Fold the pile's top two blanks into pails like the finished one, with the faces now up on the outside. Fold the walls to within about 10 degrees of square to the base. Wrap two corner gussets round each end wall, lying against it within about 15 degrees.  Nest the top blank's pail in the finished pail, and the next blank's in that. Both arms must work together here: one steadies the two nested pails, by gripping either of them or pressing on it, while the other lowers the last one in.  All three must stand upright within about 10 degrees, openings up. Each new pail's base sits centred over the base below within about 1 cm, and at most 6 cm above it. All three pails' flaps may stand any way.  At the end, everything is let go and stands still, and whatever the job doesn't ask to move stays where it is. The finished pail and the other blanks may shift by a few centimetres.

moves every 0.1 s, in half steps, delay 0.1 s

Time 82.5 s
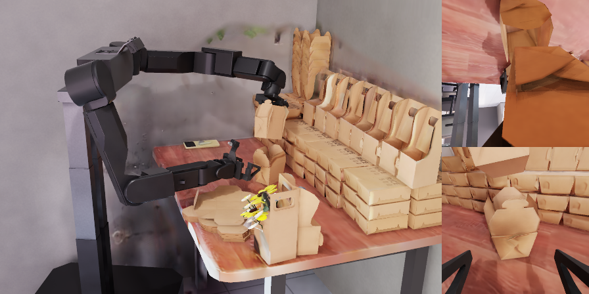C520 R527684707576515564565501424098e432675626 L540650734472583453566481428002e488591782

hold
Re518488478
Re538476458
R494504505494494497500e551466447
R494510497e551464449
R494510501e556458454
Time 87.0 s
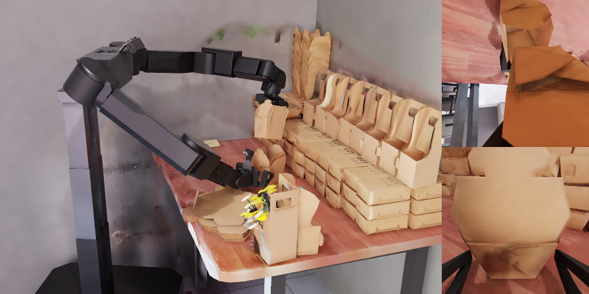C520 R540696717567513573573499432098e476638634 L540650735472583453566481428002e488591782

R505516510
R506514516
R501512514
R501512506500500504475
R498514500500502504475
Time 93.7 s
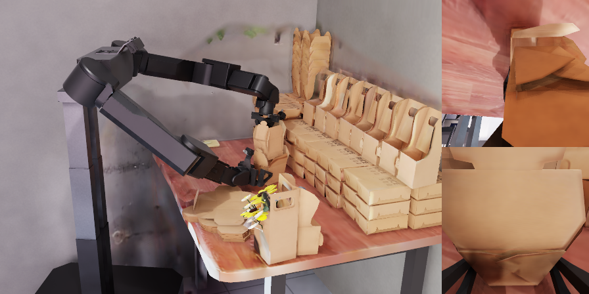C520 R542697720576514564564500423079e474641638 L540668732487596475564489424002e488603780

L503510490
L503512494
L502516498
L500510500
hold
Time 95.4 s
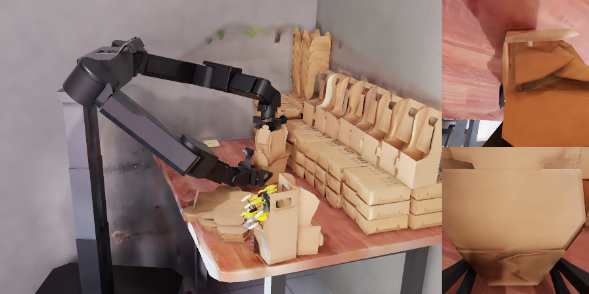C520 R542697720576514564564500423079e474641638 L541672730487596475564488424002e489605777

L494532503
L496528500
L496518500
L498516502
L498518502
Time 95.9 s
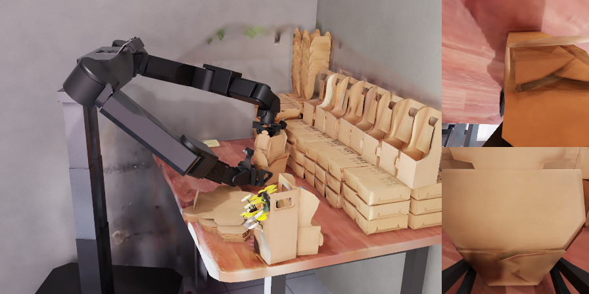C520 R542697720576514564564500423079e474641638 L541677730487596474564489424002e488609776

L496520502
L496522504
L498522504
L498520504
L497518506
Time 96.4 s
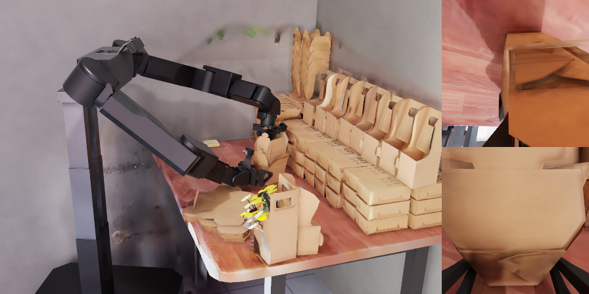C520 R542697720576514564564500423079e474641638 L541679730487596474564488424002e488610776

L495518507
L495518507
L495518507
L495518507
L495518507
L495518507
L495518507
L495516507
L495518507
L495518507
L495518507
L495516507
L495518507502494504499
L494520505501488506499
L496522504502502502499
L497524508506520497498
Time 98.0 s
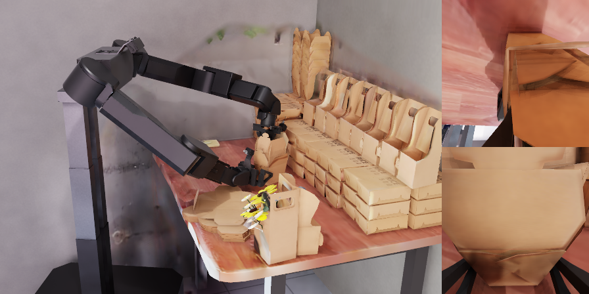C520 R542697720576514563564500423079e474641638 L541679730487595472566488426002e488611775

L493524509506504501498
R496498504 L491524509503482506498
R496498504 L491526509504494502499
R496498504 L491528511506514499498
R496498504 L491528511506510501498
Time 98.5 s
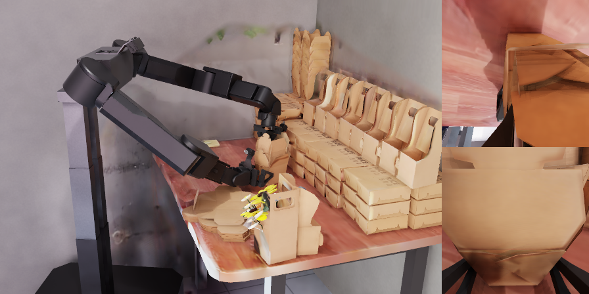C520 R543697719576515563564499423079e474641638 L542680729488595472565487425002e489611775

R497498506 L489526513506498503498
R497498506 L489526513505496506498
R496498504 L489526511504498504499
R496498502 L489526513
R496498504 L489526513
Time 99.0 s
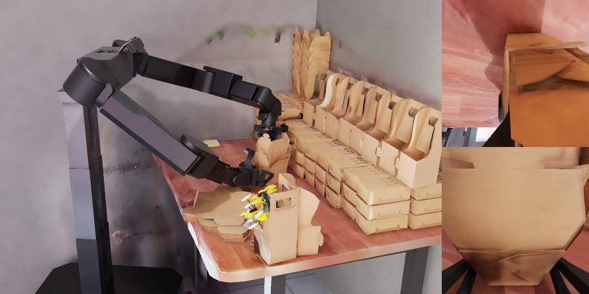C520 R543697719576515563564499423079e474641638 L542680729487595473564487424002e489610775

R497496506 L489526511
R497496506 L489526511
R496498504 L489526511
R497498506 L489526513
R497498506 L489526513
R496498504 L489526511
L489526511
R496498504 L489526513
R496498504 L489526513
R496498504 L489512511
R497498506 L489500511
R497496506 L491500511504500504514
L493502513504500502514
L493506513504500502512
L493506513
R504500498 L493504513
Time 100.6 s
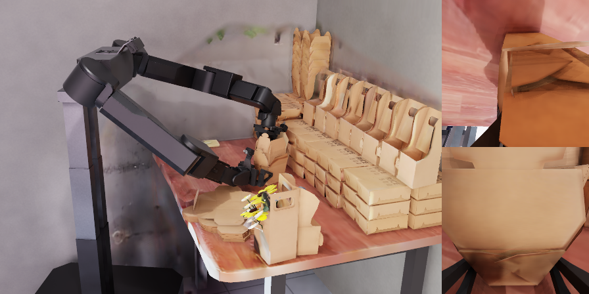C520 R542697720576515564565500424079e474641638 L541680729486595473565488425014e489610775

R504500496 L495504513
R504500496 L495504509
R504500496 L495478511504500498500
L495454513505500493500
L497416510505500491500
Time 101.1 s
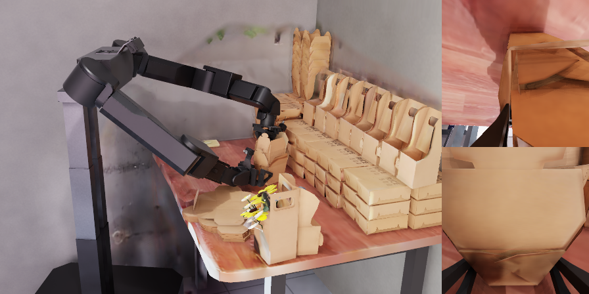C520 R542697720576514564565500424079e474641638 L540679730486596476565491424014e489608775

L503386508505500489500
R502502498 L522410496511502493494
L533456485514502501494
L532490477517500506500
L528496475513500505500
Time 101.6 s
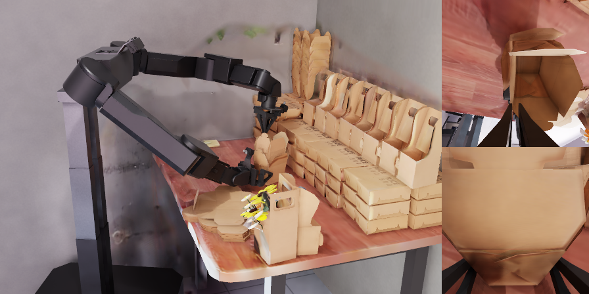C520 R542697720576514564565500424079e474641638 L542662731488598484565496424007e491596775

L526494483508498499493
L525496488504498496493
L519502484
L516502478
L514504481
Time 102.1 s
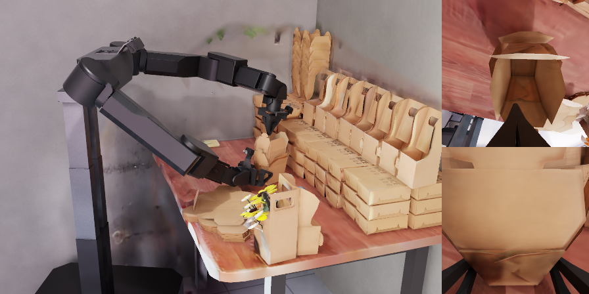C520 R542697720576514564565500424079e474641638 L546663728487598489565500424000e494594766

L514504483
L512504483
L509502487
L505500489
L503500492
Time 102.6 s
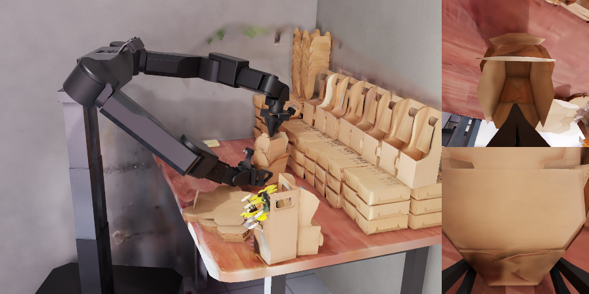C520 R542697720576514564565500424079e474641638 L548663726487599489565500424000e495594763

L503500492
L503500492
L503500492
L501500492
L502500496
hold
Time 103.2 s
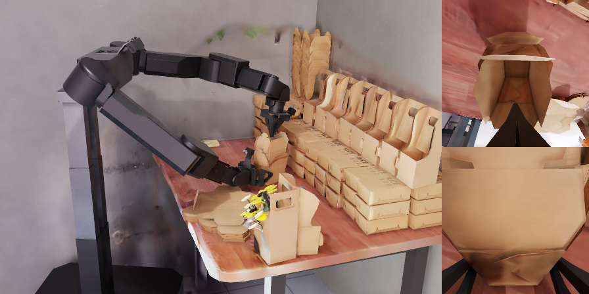C520 R542697720576514564565500424079e474641638 L548663725487599489564500424000e496595762

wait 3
L493516491
L486532483
L460532462
L439522448
L455504452496506500500
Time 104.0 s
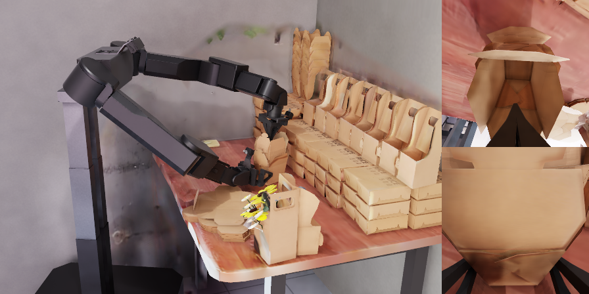C520 R542697720576514564565500424079e474641638 L545668723488599491567502425000e495599762

L462498458494506501500
L454498460494502503500
L480508482494504503500
L531504529505504493500
L543506550508494495500
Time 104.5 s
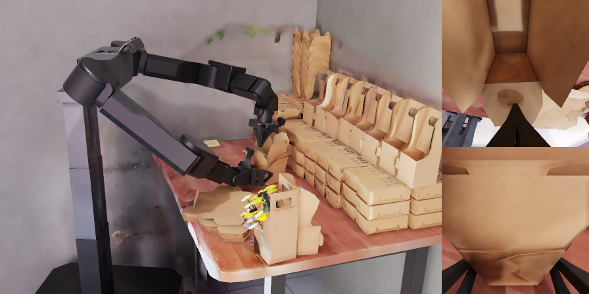C520 R542697720576514564565500424079e474641638 L537669713487598488563499422000e495601763

L535508545506494497500e498502502
L519504530e496510504
L505514514498496502530
L505522510498500502530
L507520513498498502524
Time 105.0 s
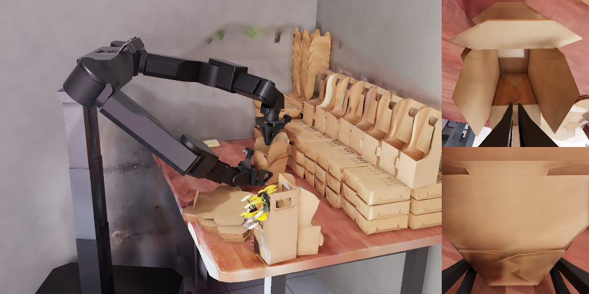C520 R542697720576514564565500424079e474641638 L544670720490599491564499423015e495600762

L507516513500498502506
L503520512
L503522512
L501520510
L499518508502498502531
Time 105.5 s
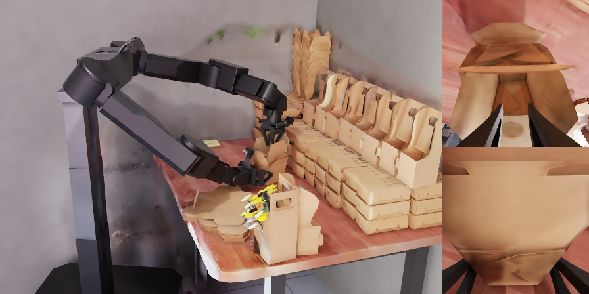C520 R542697720576514564565500424079e474641638 L547672722490599490564498423029e495600761

L494516505502500502531
L494514503502500502532
L494510501502500502516
L494508501500500502509
L494508503
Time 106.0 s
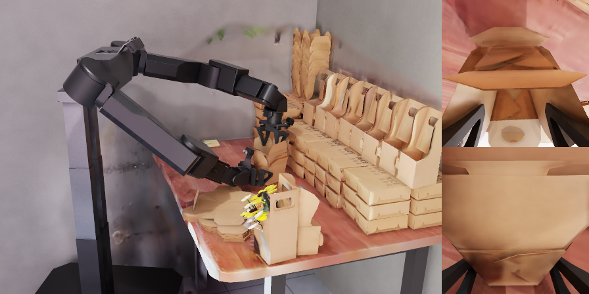C520 R542697720576514564565500424079e474641638 L547674722490599490565499424071e495601761

L494508503
L496508504
L496504504
L498502504
L498502504
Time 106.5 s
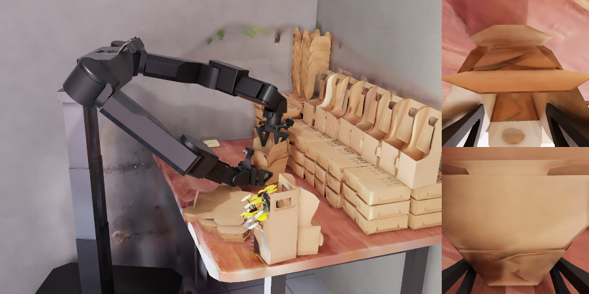C520 R542697720576514564565500424079e474641638 L547674722489599490564499424072e495602761

L498502504
hold
hold
hold
hold
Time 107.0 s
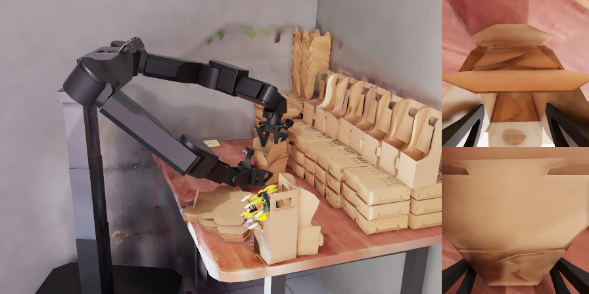C520 R542697720576514564565500424079e474641638 L546675722489599490564500424072e495602761

L502500504500500500506
L504500504500500500506
L504498504502500500471
L504494504500498500468
L506462501498498500479
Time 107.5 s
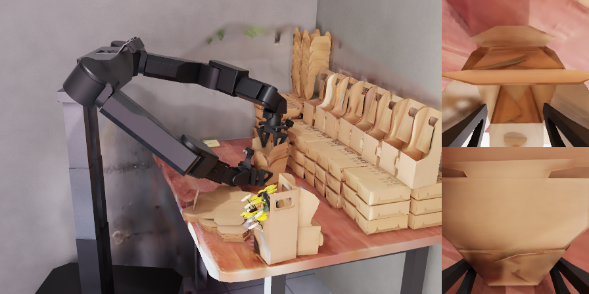C520 R542697720576514564565500424079e474641638 L546675723489599491564500423055e495601761

L508430501
L515432505
R500500500500500500521 L519424506496500498500
R500500500500500500521 L509426507493500507500
R500500500500500500515 L514434515496500504500
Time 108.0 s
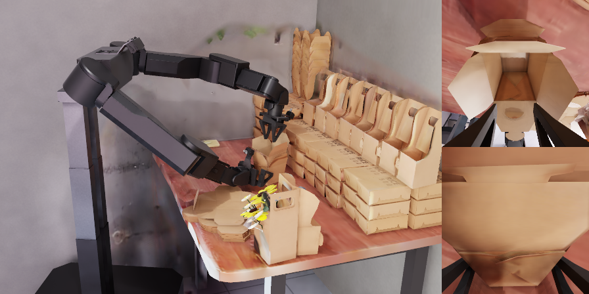C520 R542697720576514564565500424090e474641638 L546665722484598488564501423042e496594762

R489498489 L513446513505508485500
R476494478 L499466510512516475500
R454488464 L483476494508522477500
R445488449 L484478481504522480500
R435488450 L484482481504518481500
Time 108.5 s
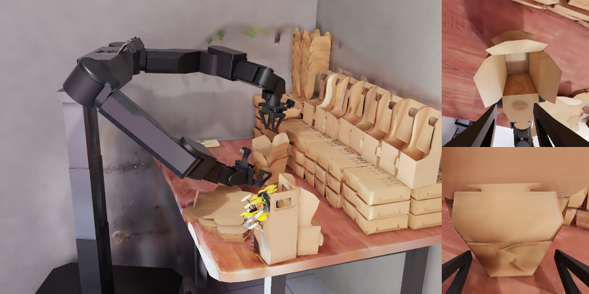C520 R538695715577514562563499422098e474640631 L546656725496600496556499417042e494588766

R436472464493490507496 L485488489504518481500
R439458476485484512500 L485488491504518480500
R456436480486480505500 L485486491504516481500
R467426471484482504494 L485486489504518480500
R458444460477482508494 L487486489506520475500
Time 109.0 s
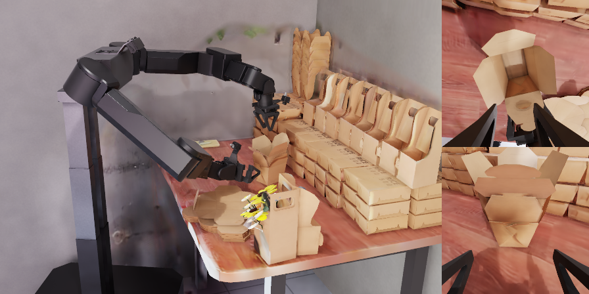C520 R527688706571526566569496427094e474633613 L544655723513599503544497410042e493590771

R457462468483484508500 L485490491502516484500
R459462468482482506494 L483490490502518482500
R450468463475480511494 L487484491505520473500
R465470467482486506500 L483490492502514484500
R470470463484486506495 L483492490502516482500
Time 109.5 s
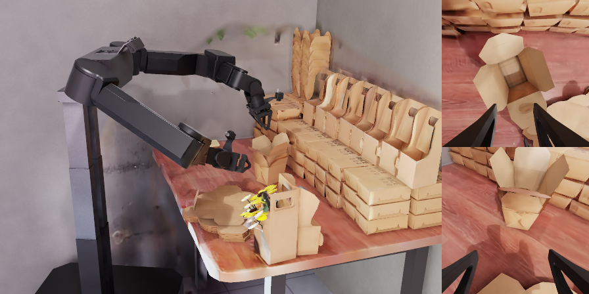C520 R518679697559544567578490438083e477618601 L541654722532595506529497404043e491593776

R452482459475482512495 L489488491503518472500
R446478443471480513491 L477492492503522472500
R454474440471480511494e485434449 L475492490505524471500
R448486445471480513491e484448455 L477490490505524469500
R447490447473480513494 L475496490505524471500
